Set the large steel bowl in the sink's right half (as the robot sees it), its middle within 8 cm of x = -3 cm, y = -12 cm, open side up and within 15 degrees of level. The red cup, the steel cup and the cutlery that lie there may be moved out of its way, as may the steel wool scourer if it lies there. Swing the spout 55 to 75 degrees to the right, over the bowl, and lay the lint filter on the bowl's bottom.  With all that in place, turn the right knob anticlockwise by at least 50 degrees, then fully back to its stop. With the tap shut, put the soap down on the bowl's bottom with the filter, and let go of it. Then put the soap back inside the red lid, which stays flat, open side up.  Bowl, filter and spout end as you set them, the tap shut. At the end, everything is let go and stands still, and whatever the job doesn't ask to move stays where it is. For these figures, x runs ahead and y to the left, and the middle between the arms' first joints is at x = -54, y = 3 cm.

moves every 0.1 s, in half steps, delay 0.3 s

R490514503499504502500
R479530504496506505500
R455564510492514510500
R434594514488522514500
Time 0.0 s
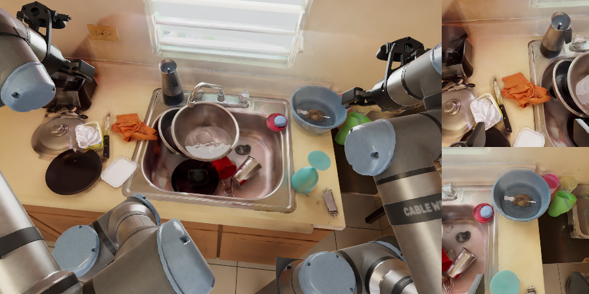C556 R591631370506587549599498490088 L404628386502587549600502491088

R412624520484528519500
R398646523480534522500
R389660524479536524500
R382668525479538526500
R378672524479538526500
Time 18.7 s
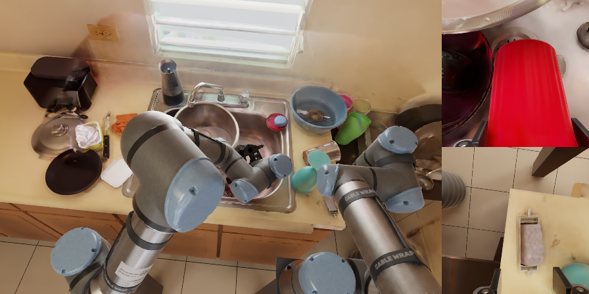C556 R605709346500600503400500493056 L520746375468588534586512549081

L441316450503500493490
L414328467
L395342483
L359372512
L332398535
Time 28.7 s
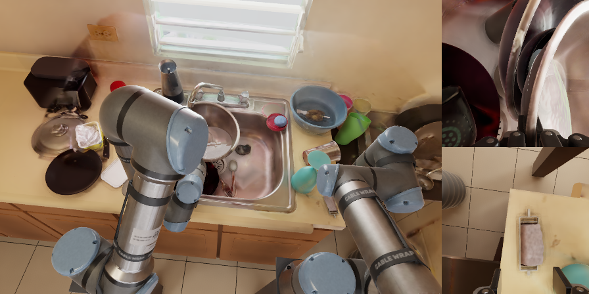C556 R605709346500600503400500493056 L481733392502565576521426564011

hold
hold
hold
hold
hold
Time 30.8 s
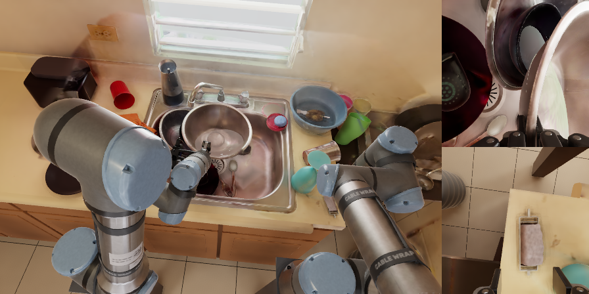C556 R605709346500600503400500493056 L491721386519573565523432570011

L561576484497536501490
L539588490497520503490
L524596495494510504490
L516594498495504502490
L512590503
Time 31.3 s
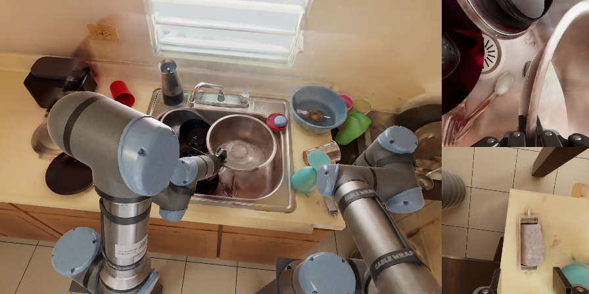C556 R605709346500600503400500493056 L506727381540575553545434560011

L509578504
L509568506
L507554505
L505544504
L504530502
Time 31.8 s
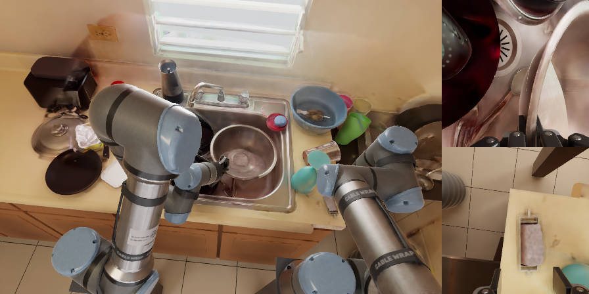C556 R605709346500600503400500493056 L508741381540577550548436561011

L504518502
L504508502
hold
hold
hold
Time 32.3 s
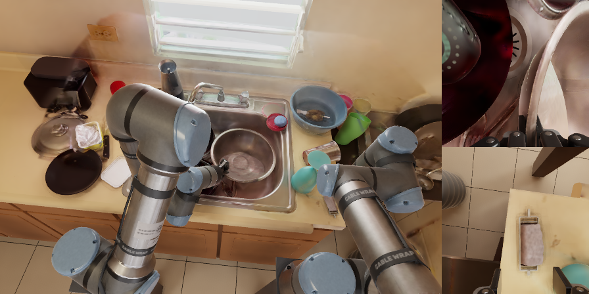C556 R605709346500600503400500493056 L508748381540577549548437561011

hold
hold
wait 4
L498500499499500502520
L498500499499500502520
L498500499499500502520
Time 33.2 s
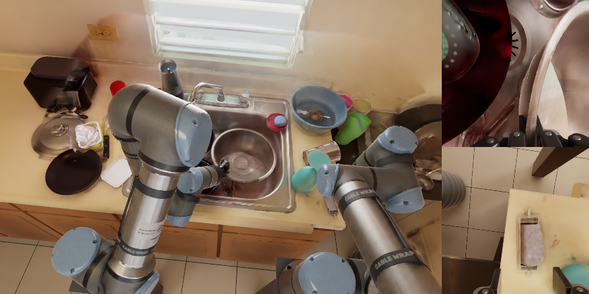C556 R605709346500600503400500493056 L509748382540577550547436561011

L498500499499500502520
L500500500499500502516
hold
hold
hold
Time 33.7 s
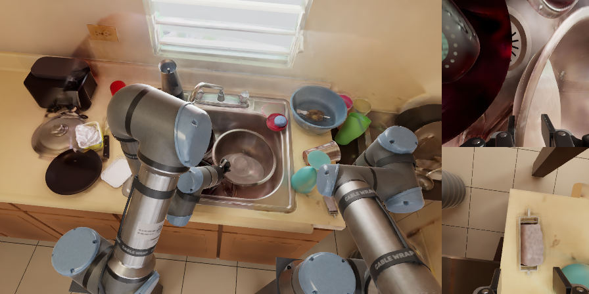C556 R605709346500600503400500493056 L509748381540577549548437561031

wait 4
L493484491
L484468481
L473444470
L464426461
L455408468503516510500
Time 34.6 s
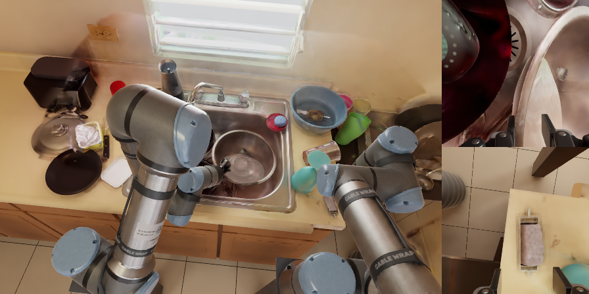C556 R605709346500600503400500493056 L509747381539577549548437561031

L449396477505532519500
L441386495508556533500
L437378511512576544500
L432372524513592553500
L429368531515600558500
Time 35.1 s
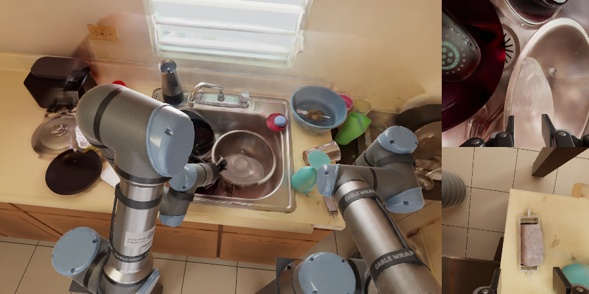C556 R605709346500600503400500493056 L503734377539579548556438556031

L427362535516604561500
L427360537516606561500
L426360539516608563500
L427360541516608563500
L429362547517608563500
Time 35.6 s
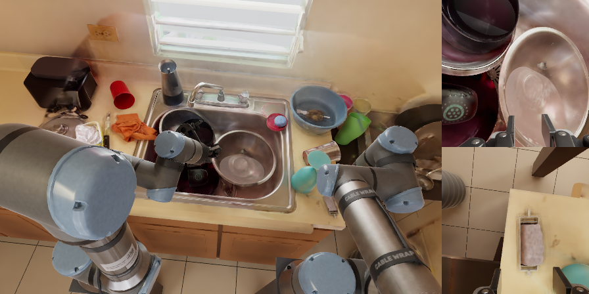C556 R605709346500600503400500493056 L494717382536586536587455520031

L431362552517608563500
L435360564514588551500
L439356576509570541500
L445350598506544526500
L448346617502526516500
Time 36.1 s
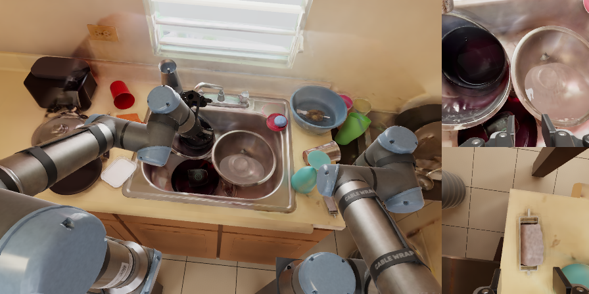C556 R605709346500600503400500493056 L483696389524593527593486465031

L454348633501514509500
L459354643500506504500
L479402641
L496446637
L511490617
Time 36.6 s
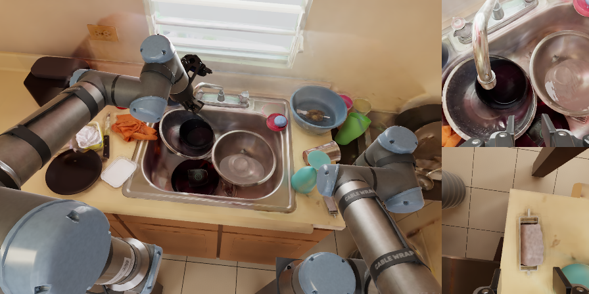C556 R605709346500600503400500493056 L475671407517595526582501443031

L519518596
L516522567
L513518542
L508512523
L504508512
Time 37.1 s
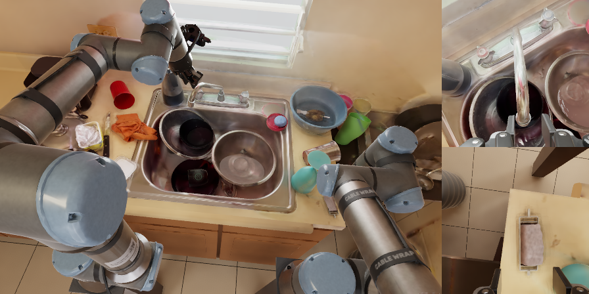C556 R605709346500600503400500493056 L475665423517595526582501443031

L502504505
hold
hold
hold
hold
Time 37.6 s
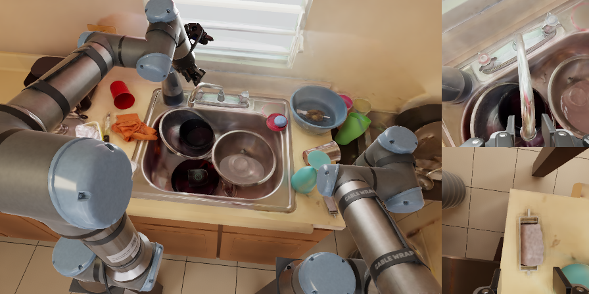C556 R605709346500600503400500493056 L476667427517595526582501443031

hold
L503518503
L507538509
L517568518500498500500
L522594524498496499500
L543588511496480494500
L562576495493464491500
R496516498 L587552477489442485500
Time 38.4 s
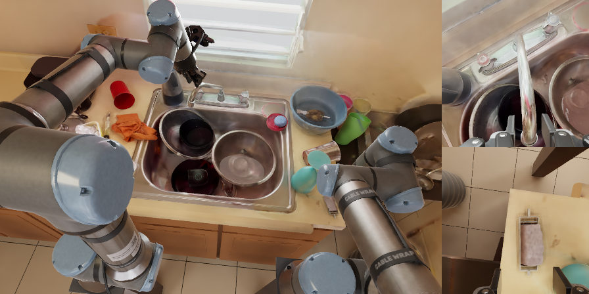C556 R605709346500600503400500493056 L477672429517595526582501443031

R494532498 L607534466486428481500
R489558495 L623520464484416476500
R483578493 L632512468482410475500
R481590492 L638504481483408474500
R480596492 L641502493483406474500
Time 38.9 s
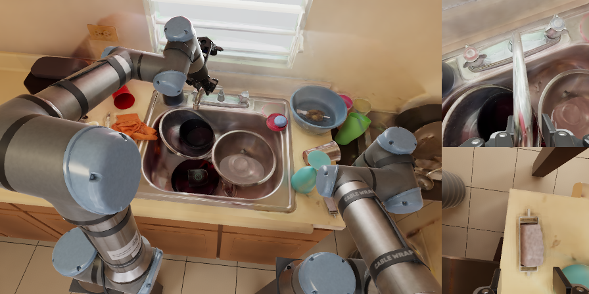C556 R604710346500600503400500493056 L487681428517595526592494462031

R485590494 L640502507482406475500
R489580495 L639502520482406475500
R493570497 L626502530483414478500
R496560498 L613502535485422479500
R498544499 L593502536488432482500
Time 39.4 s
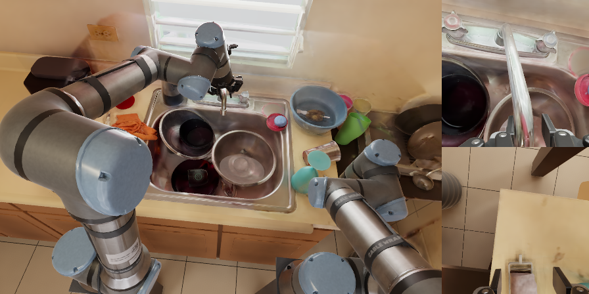C556 R602723345500600503400500493056 L507682425517595525597480510031

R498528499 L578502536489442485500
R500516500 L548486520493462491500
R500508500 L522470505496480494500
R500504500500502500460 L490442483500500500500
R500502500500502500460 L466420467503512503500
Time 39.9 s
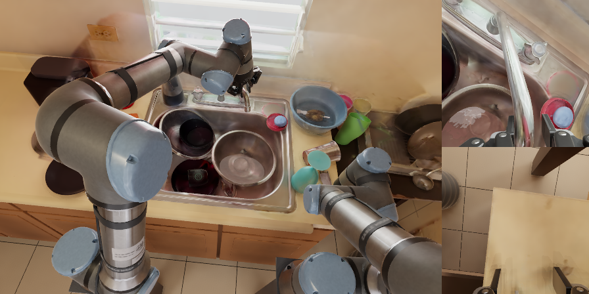C556 R601731345500600503400500493056 L523682430517595525583473548031

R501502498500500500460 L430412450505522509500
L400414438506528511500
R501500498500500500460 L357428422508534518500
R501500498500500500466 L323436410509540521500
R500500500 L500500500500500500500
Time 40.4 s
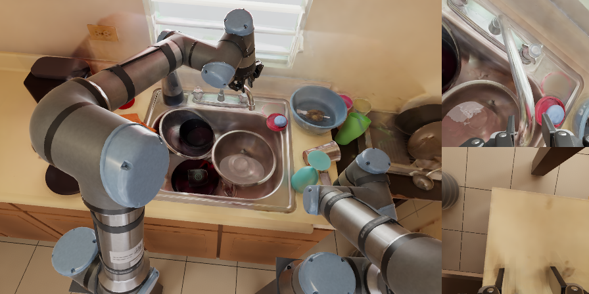C556 R601732345500600503400500494042 L522673428517595525583472549031

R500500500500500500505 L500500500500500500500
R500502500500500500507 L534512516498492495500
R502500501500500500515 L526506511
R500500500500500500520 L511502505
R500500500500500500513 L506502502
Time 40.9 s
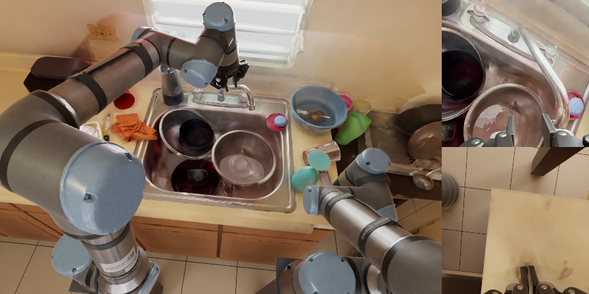C556 R601731345500600503400500494000 L510667422515595526588476540031

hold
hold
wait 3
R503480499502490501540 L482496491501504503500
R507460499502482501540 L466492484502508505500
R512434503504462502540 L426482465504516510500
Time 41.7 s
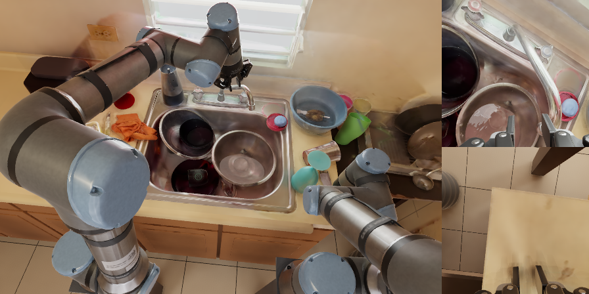C556 R601731345500600503400500494020 L511667422515595526588475541031

R515412511506448502540 L389476448505522515500
R515412521507420503540 L349468430508530518500
R513418531509396506540 L320462416508536523500
R511428541510378506527 L303458406510540523500
R509434547511368509523 L292456402511542526500
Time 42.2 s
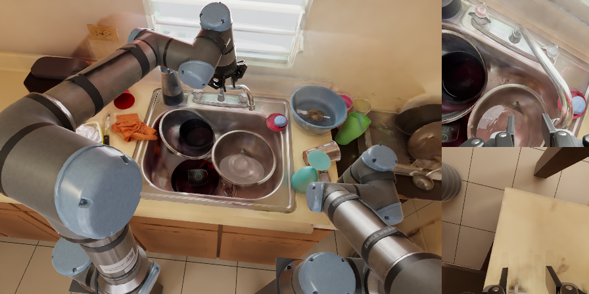C556 R602724345498600504403499477056 L502665418513595527591478534031

R509444553511362509520 L287456398511542526500
R506452559511362509511 L285456397511542526500
R503466566509366510500 L296458402511540526500
R501478572507370509500 L311462408510538523500
R500488569505388509500 L348470423507532520500
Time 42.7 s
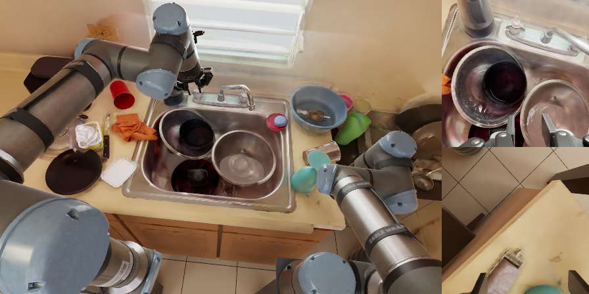C556 R604715350492600505431498427083 L475659406508595529598487515031

R500496563503406508500 L379478437505526515500
R501498546504436506500 L420486457503516510500
R501498529503460503500 L453494472502510505500
R501498518501478503500 L474498483501504503500
R501498509502490501500 L487500490
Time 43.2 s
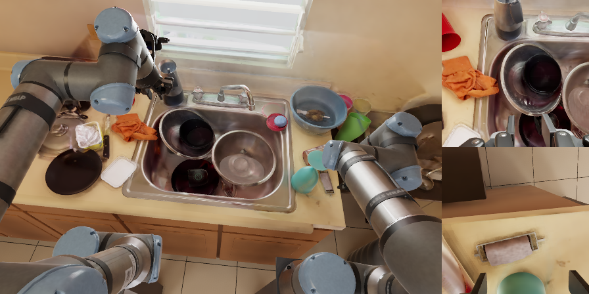C556 R604712360485599500492499400083 L448652394503594533600499495031

R500498504 L493502495
R500498504 L497502497
L499502497
hold
hold
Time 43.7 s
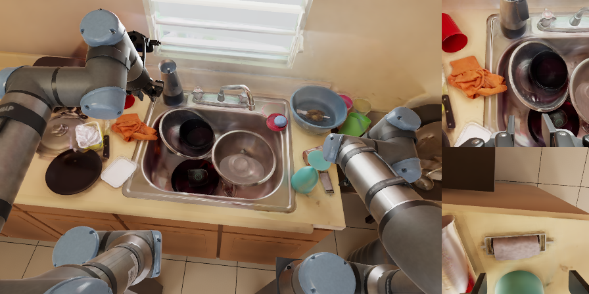C556 R604712362484599499501499400083 L445652392503594534600500493031

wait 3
R500516500
R499532502
R500556504
R498578506
R498582506
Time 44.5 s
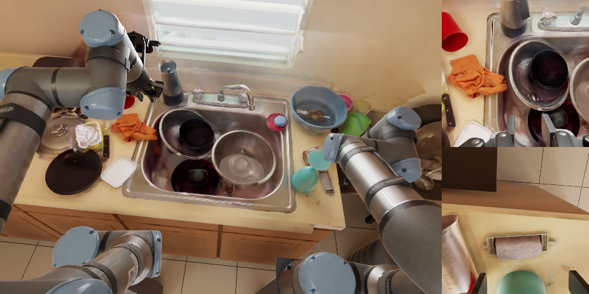C556 R604712363484599500501500400083 L445652392503594534600500494031

R496580505
R493570501
R492562499
R492556499
R491550496
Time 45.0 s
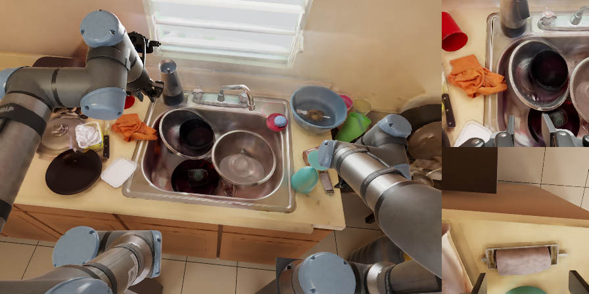C556 R604722364484599500500500400083 L445652392502594534600500494031

R493538497
R495526496
R497516497
R497508497
R497506497
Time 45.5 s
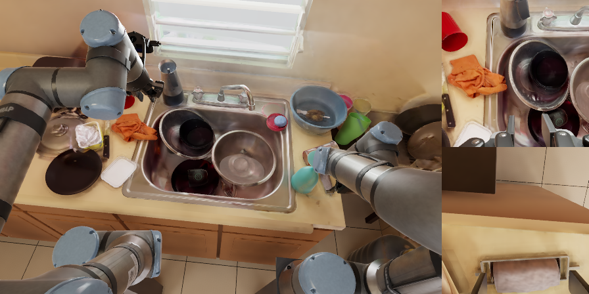C556 R603730365484599500500500400083 L445652392502594534600500494031

R497504497
R499502497
hold
hold
hold
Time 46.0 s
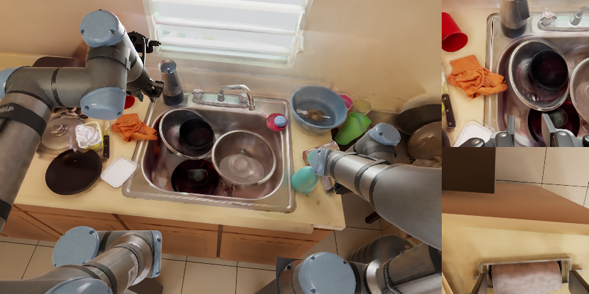C556 R603731364484599500501500400083 L445652392502594534600500494031

R500500500500500500460
R500500500500500500460
R500500500500500500460
hold
R500500500500500500460
R501494498498500499460
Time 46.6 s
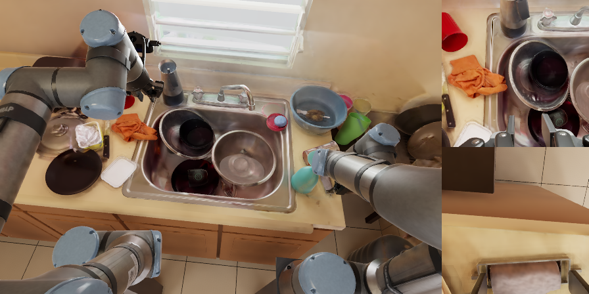C556 R603731364484599500501500400077 L445652392502594534600500494031

R503492499500500500460
R502494501500500500460
R502494501
R502496501
R501496503
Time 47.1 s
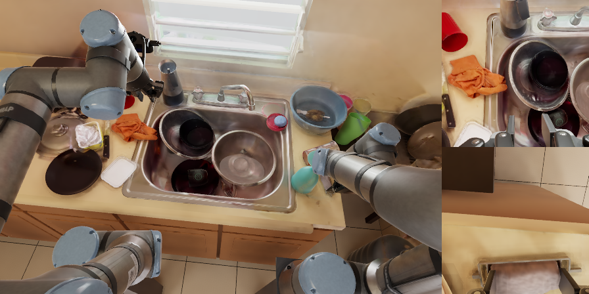C556 R603730364484599499501500400066 L445652392502594534600500494031

hold
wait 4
R502498501500500500514
R502498501500500500513
R502498501500500500513
R502500501500500500513
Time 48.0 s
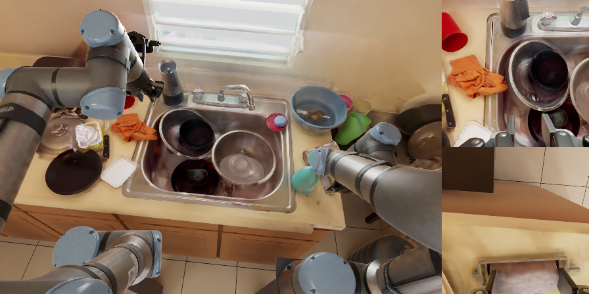C556 R603730364484599499501500400064 L445652392502594534600500494031

R502500501500502500513
hold
hold
hold
hold
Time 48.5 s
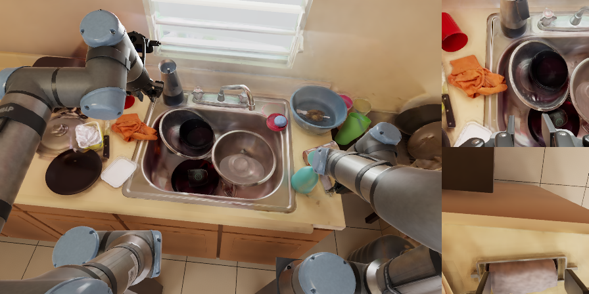C556 R603730364483599499501499400077 L445652392502594534600500494031

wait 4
R499500502500498496500
R498502504500498489500
R498502504500496485500
R498502504500496483500
R499502502500498485500
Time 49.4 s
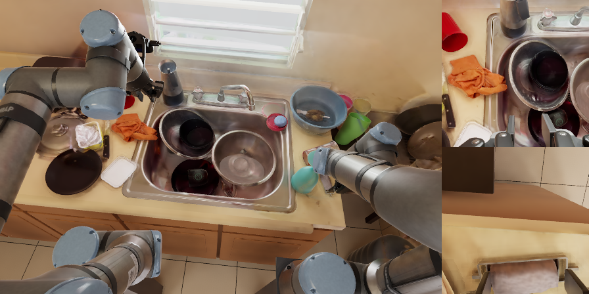C556 R603730364484599499500500400077 L445652392502594534600500494031

R500502500500498489500
hold
hold
hold
hold
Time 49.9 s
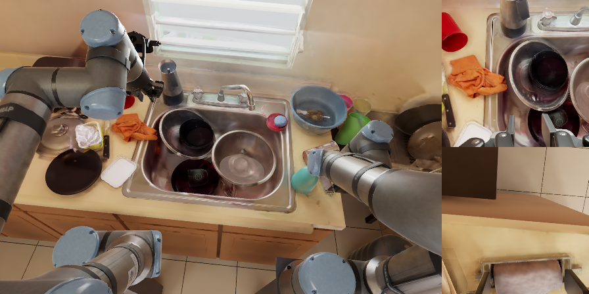C556 R603730365491600499502500400077 L445652392502594534600500494031

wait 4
R497504501
R496508500500496500500
R496508500
R496508500
R497506501
R499504502
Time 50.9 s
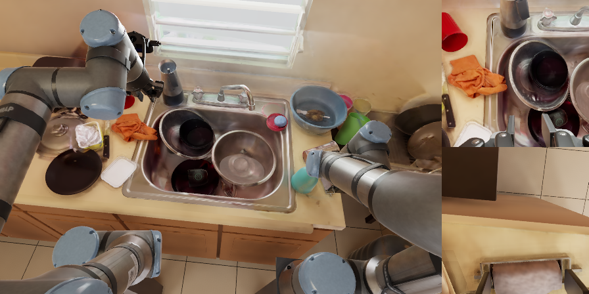C556 R603730365493600500502500400077 L445652392502594534600500494031

R500504500500500500460
R500502500500500500460
R500500500500502500460
hold
R500500500500502500460
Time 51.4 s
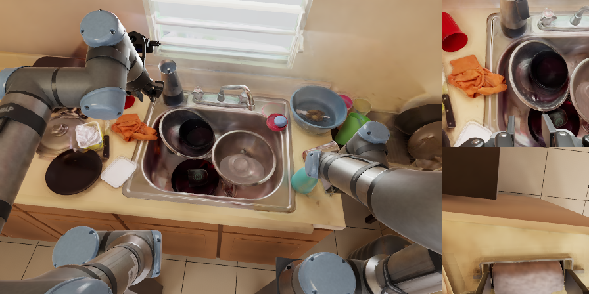C556 R602731365493600499504500400077 L445652392502594534600500494031

R501500498500500500460
R501500498500500500460
hold
hold
hold
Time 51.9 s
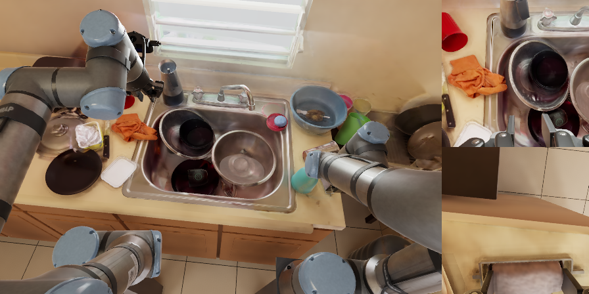C556 R602731365493600499503500400070 L445652392502594534600500494031

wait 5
R503480497
R506462496498500504490
R512426492500500506490
R517394494501500509490
R518376499502500512490
R519368506502500512490
R511380541501508507490
R506396576501514503490
R493420623501522498490
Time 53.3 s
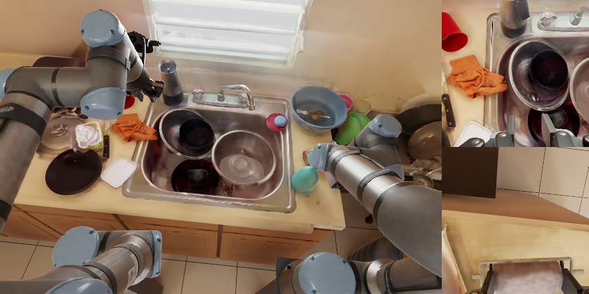C556 R604719364489599499504499400070 L445652392502594534600500494031

R483438657500528494490
R458462666500532494490
R436478666499536491490
R398498640500542496490
R366514616501548498490
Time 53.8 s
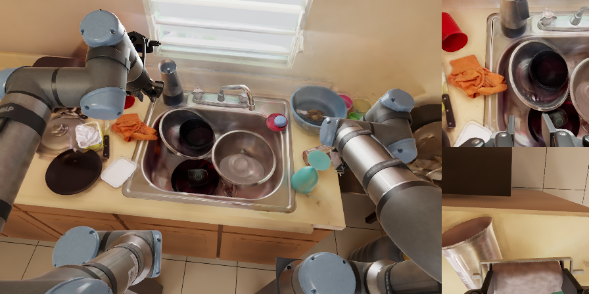C556 R604707376488599500496499400070 L445652392502594534600500494031

R336528591502552501490
R315538571502554501490
R306550557504554502490
R303562543501554503490
R310582531501552503490
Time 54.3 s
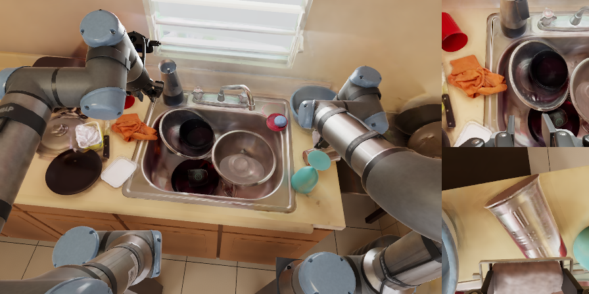C556 R588707397491600502474500404070 L445652392502594534600500494031

R319598521501550503490
R332620509501548503490
R342638500502546501490
R349650494504544502490
R355658490504544502490
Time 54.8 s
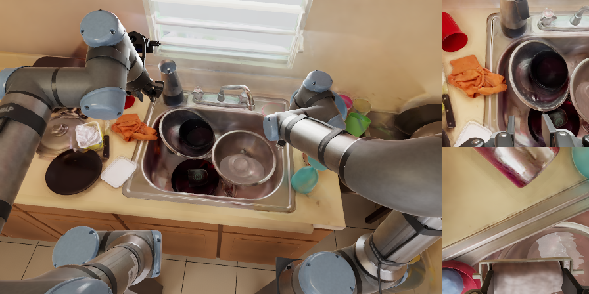C556 R557719404491599506446500416070 L445652392502594534600500494031

R365654492504540502490
R377646495501536503490
R395630503501526503490
R411618511500516500490
R428602518500510500490
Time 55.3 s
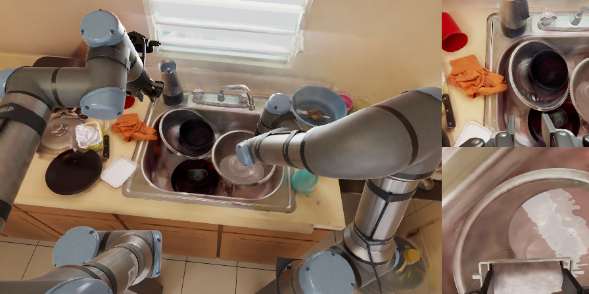C556 R535742403492599509429501430070 L445652392502594534600500494031

R438588524
R455574520
R470562516
R482542512
R491526507
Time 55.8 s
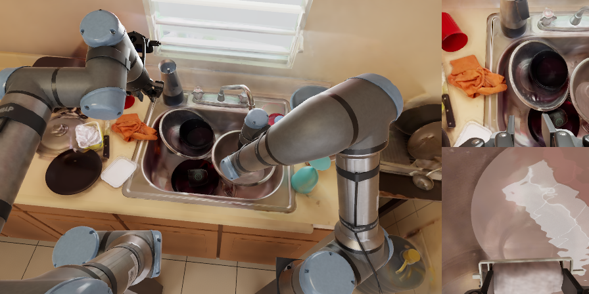C556 R524757404493599509424501435070 L445652392502594534600500494031

R493514506
R496506505
R497502503
R497500503
hold
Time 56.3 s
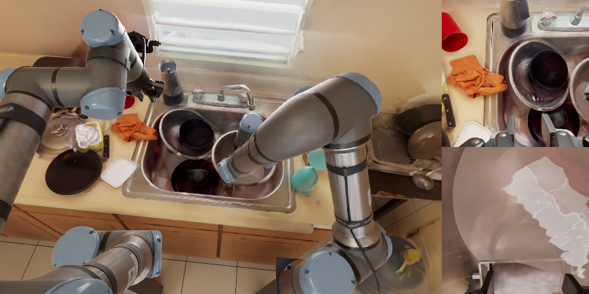C556 R522763406493599509424501435070 L445652392502594534600500494031

hold
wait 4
R502498501500500500516
R502498501500500500516
R502500501500500500516
R502500501500500500516
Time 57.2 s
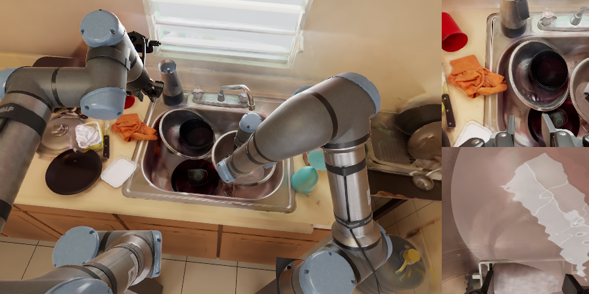C556 R521764406493599510424501436070 L445652392502594534600500494031

R500498500500500500516
hold
hold
hold
hold
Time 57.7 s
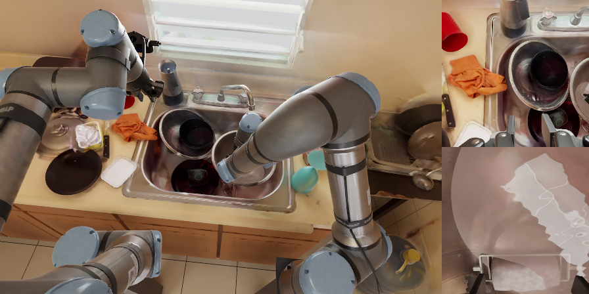C556 R521764406493599510424501436086 L445652392502594534600500494031

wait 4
R507484494
R513468490
R525438480
R537412472
R561388473498484499500
R581374477497470497500
R604364482495454496469
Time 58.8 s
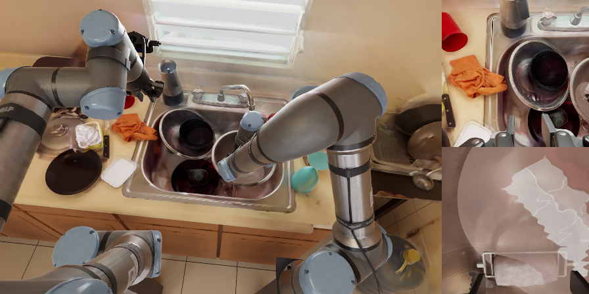C556 R522760405493599510424501436086 L445652392502594534600500494031

R624358488494442493469
R632356495492434493469
R636354501493430491490
R619362527491430490476
R603370549494432489491
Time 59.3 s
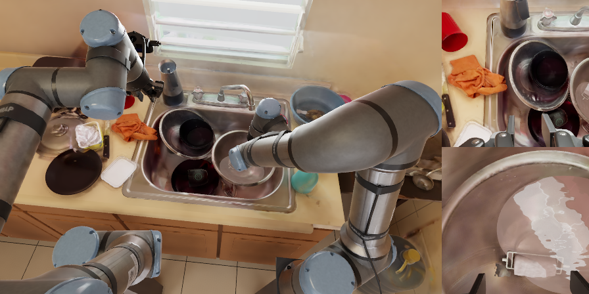C556 R535741402493600507435501424082 L445652392502594534600500494031

R570384587494438489500
R544396620495442487500
R519408650495448485500
R501420671495450485500
R484428682497452486500
